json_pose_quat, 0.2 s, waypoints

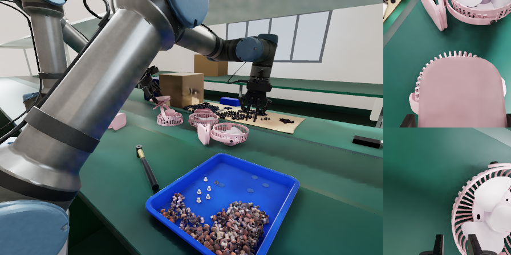R 767 -161 125, -7 7 -100, -70 71 10, 28. L 545 344 135, 45 -30 -84, -67 -73 -10, 87. Camera 162 -717 365, 46 82 -34, 87 -49 0
{"right": {"position": [0.767, -0.161, 0.125], "rotation": [0.017, 0.378, -0.925, -0.047], "gripper": 0.028}, "left": {"position": [0.545, 0.344, 0.135], "rotation": [0.058, 0.888, -0.360, 0.278], "gripper": 0.087}}

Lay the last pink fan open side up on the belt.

{"right": {"position": [0.767, -0.161, 0.124]}, "left": {"position": [0.547, 0.342, 0.128], "rotation": [0.059, 0.889, -0.360, 0.277], "gripper": 0.083}}
